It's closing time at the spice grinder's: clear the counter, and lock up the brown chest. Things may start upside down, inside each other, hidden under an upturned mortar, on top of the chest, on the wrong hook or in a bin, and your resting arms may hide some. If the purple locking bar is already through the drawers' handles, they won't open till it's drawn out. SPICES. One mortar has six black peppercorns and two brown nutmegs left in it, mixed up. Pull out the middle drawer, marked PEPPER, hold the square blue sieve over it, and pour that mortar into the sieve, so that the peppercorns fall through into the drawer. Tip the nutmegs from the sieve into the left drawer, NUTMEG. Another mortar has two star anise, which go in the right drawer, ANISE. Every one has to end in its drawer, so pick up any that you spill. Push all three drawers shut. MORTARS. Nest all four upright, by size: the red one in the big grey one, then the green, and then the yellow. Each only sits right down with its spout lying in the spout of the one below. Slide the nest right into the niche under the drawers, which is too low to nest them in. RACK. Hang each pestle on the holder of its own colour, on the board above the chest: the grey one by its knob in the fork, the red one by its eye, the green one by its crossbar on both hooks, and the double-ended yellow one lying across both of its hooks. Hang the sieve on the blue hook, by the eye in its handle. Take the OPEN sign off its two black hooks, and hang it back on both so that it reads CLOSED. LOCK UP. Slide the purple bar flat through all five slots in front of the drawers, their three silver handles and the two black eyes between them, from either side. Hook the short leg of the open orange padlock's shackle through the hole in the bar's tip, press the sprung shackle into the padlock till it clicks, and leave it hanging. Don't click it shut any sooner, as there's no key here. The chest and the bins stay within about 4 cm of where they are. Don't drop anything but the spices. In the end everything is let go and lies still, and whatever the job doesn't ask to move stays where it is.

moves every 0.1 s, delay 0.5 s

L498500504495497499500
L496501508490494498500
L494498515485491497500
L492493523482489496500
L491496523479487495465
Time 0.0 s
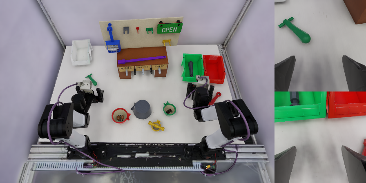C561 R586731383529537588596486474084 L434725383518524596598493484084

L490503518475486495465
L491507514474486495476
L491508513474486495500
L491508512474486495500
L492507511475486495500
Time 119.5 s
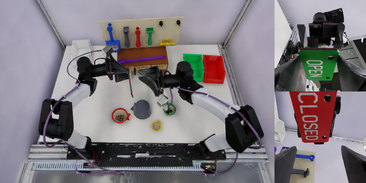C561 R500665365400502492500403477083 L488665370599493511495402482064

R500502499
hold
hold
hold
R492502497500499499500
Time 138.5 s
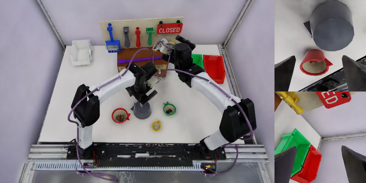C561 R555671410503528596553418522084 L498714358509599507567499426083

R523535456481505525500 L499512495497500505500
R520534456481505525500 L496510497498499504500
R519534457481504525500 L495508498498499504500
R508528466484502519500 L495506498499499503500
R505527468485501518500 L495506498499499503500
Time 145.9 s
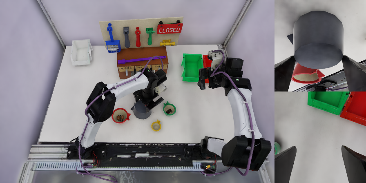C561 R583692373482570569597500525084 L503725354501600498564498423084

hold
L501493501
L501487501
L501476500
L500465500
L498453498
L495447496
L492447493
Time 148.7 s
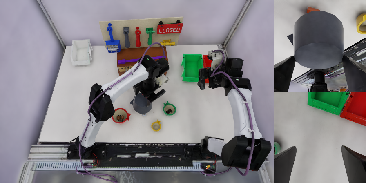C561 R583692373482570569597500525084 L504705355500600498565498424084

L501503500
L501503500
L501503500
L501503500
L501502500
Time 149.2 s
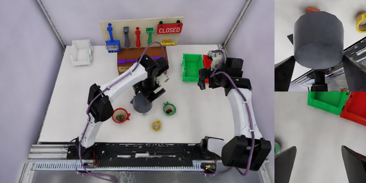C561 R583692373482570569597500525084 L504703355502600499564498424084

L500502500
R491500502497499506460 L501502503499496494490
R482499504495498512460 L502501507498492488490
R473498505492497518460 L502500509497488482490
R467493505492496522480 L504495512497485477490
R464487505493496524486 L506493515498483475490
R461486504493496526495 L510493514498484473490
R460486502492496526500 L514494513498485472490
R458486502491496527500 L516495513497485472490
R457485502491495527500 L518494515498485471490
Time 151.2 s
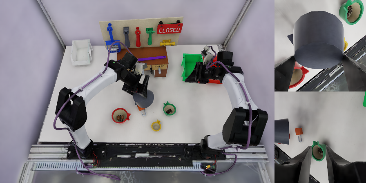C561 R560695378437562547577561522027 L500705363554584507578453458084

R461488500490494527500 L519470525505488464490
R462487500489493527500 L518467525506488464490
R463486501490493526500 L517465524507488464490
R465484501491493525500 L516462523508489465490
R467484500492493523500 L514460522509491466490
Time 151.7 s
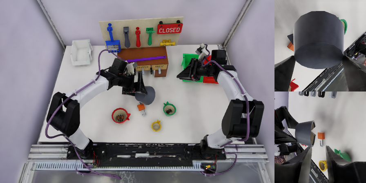C561 R550692381423548541559578520027 L501707366569570517572435475084

R476484499495494518500 L513458519510495472490
R479484499496494516500 L511458518511496474490
R482485498496495514500 L510462516511497477490
R483488496496495511500 L508468512510498480490
R484491495496494510500 L506473511508498482490
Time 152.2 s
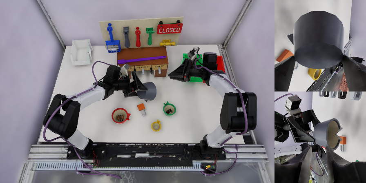C561 R538692383410528534533594510027 L502709371580550533555417493084

R485491495496495510500 L505475511508498483490
R485493495496495509500 L504478511508498484490
R484495495495495509500 L503480512508497484490
R484494496496495509500 L503481512508496484490
R486493496497495508500 L502480512509496485490
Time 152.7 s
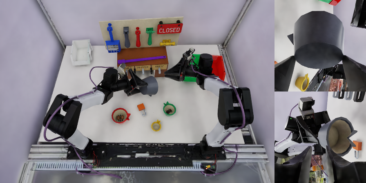C561 R533689385406515532518598506027 L504704375584534541540408495084

R490494495497496506500 L502479512509497488490
R492494494498496503500 L502477511510498490490
R494495493498496502500 L502477510510499491490
R493497493498496501500 L502479510510499491490
R493497493498497501500 L501480509510499492490
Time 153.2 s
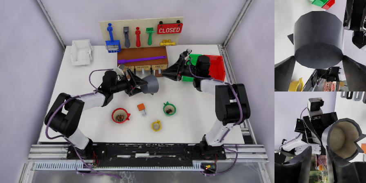C561 R529689386405507530508600503027 L505703375585527545531405498084

R494498495498497501500 L501481509510500492490
R497499496 L501482507509500494490
L501482505509500494490
L502483502508501495490
L502485501507501496490
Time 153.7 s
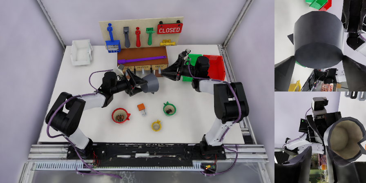C561 R528688386404504529505600503027 L505703376585524546528404498084

L502489500506501497490
L501493499504501499490
L501497499
hold
hold
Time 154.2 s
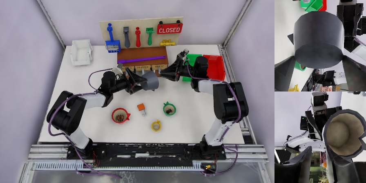C561 R527687384403504526504600501027 L505701378585519549524403496084

hold
R493500503
R487500504
R486500505500499500500
R485500507
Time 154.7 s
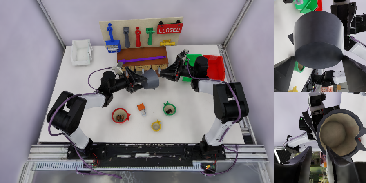C561 R527687384403504526504600501027 L505698379586514549521403491084

R487499511
R488496513502503500500
R490493513503503500500
R491492513503503500500
R491492513503502500500
R489493513503502500500
R488494513502502501500
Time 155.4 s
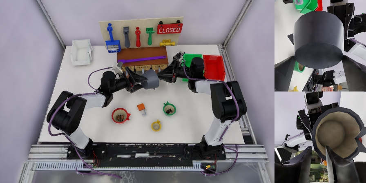C561 R522689383403505522505600499027 L505698379586514549522403490084

R491495512
R495494511502502501500
R497492511503503500500 L500498501
R498490510503502500500 L500498501
R498490510503502500500 L500498501
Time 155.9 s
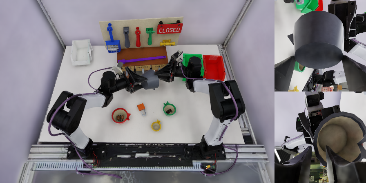C561 R519689384403505523505600500027 L505698378586515548522403491084

R498490510503502501500 L500498501
R498493508502502500500 L500498501
R498498505 L500498501
R499501502 L500498501
L500498501
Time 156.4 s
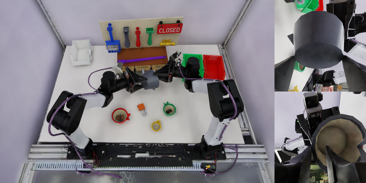C561 R518690384403505523505600499027 L505699378586515548522403491084

R500502500 L500498501
L500498501
hold
L500498501
hold
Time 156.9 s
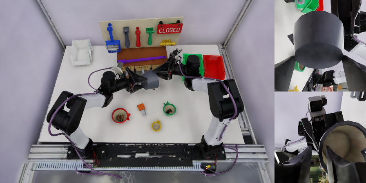C561 R517687387403504525504600501027 L505699378586515548522403491084

hold
R500500500501500500474
R500500500501500500474 L500498500
R500500500501500500484
R500500500501500501493
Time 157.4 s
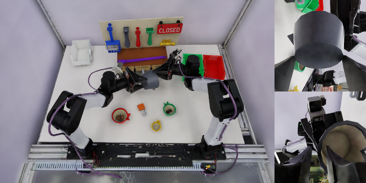C561 R517688387403504525505600500027 L505699378586515548522403491084

R500499500501500501493
R500499500501500501493
hold
hold
hold
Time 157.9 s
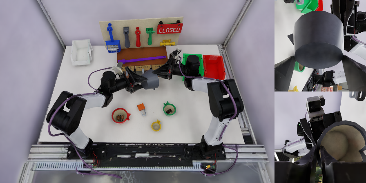C561 R517688387403505525505600501008 L505698378586515549522403491084

hold
hold
L500500500500501500514
hold
hold
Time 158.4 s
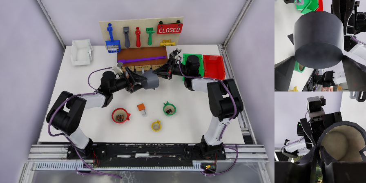C561 R517688387403504525504600502008 L505698379586515549522403491084

hold
hold
hold
hold
hold
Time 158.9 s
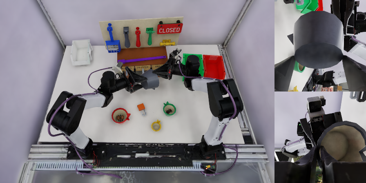C561 R517688387403504525504600502008 L505698379586515549522403491084

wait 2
L495500496
R500500499 L488499493
L478497487
L468498481
R501503500 L474506481499495507500
R502501500 L486522483497491516500
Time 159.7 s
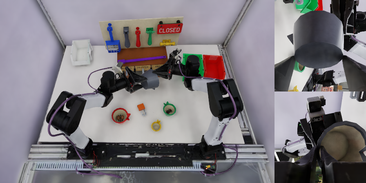C561 R517688387403504525504600501008 L505698378586515548522403490084

R508499496505499495493 L497548485490487525500
R515499491510498490493 L500567487485484531500
R522498485514496485493 L498574489483480534483
R527491478519495483493 L494572491485478536483
R528485474522493482493 L491567492487477536488
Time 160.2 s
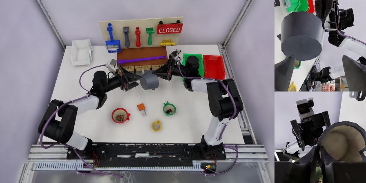C561 R517688387403504525504600501008 L498689376587507549518403482084

R526485471523491482493 L489561493489477537500
R525487471522490482493 L485560493490476537500
R525488471522490482493 L483559491490476538500
R526488471522490482493 L480561490490476539500
R526487470522490482493 L477563490490476540500
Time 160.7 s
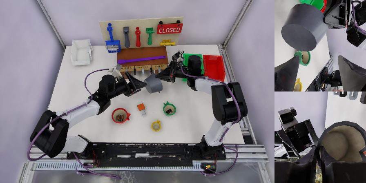C561 R522694384405517526520598509008 L504693368578526557541410485068

R525485469522490482493 L474565490489476541500
R525484469522490482493 L470565489490476542500
R525484469522490483493 L467561489491476542500
R525483470522491483493 L464558489492477543500
R525484470522491483493 L460555489493478542500
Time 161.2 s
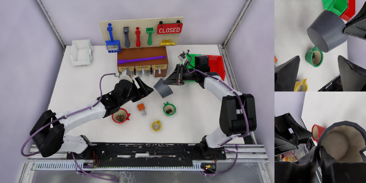C561 R532696375410535525542585532008 L510698364557546568566425496068

R525485469522491483493 L457551489494480542500
R525488468521491483493 L454547490495482540500
R525492467520491483493 L453542490496484538500
R525497466518491482493 L452537491497486536500
R525500465517491482493 L453533492497488535500
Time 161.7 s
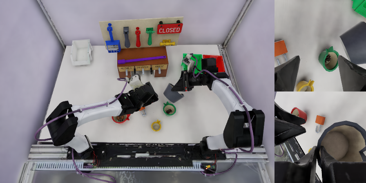C561 R542696364419551527557563553008 L514708360529565571584447514068

R526500466517491481493 L454529492498489533500
R527500467518492481493 L455527493498491532500
R526499469517492482493 L455530495499493529500
R524499472516492483493 L456532498500495526500
R516499481511492488493 L458528499501497524500
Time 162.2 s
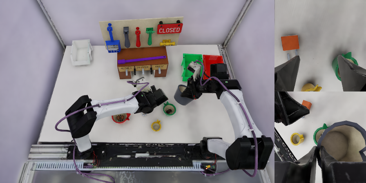C561 R552693354429561536564533570008 L513717359503573568590469530068

R513500485510493490493 L460524499502497522500
R511500487509493491493 L461521498502498522500
R509499490508494493493 L461521497501498521500
R508497490509494493493 L460522497501498522500
R506496492508494494493 L460522497501498522500
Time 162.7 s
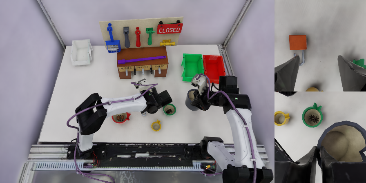C561 R562693343442568545564503577008 L511722359490575565591481536068

R506497493508495495493 L462520496501498520500
R504497495507495496493 L468513496500498517500
R504497496506495496493 L477502498501499511500
R503497496506495496493 L486497499501499507500
R504496495507495496493 L492497500501499504500
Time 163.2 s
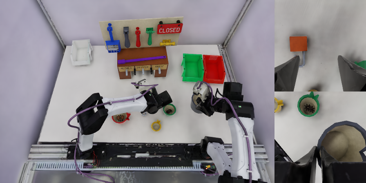C561 R567694338447570548560491579008 L510723359488574566591483537068

R504496496507496496493 L495498499
R502495498506496498493
R498496500504495499493
R497496501504496500493 L503499500
R497496503503496501493 L503499500
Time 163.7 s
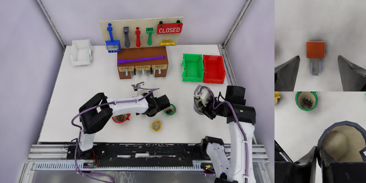C561 R569695336450571550558485580008 L503728358477571566592495538068

R498495503503497501493 L503499500
R497495503503496501493 L503499500
R496495503503497502493 L503499500
R496495502502498502493 L503499500
R496496502 L503499500
